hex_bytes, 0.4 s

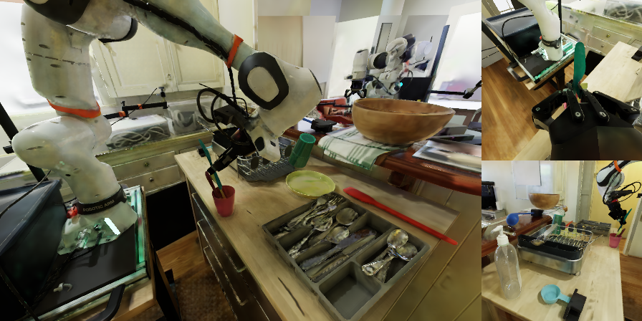R -96 249 466, -74 65 17, 27 4 96, 14. Camera 426, -2 44 90, 100 5 0

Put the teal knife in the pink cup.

8297B982C7D8846815FFD
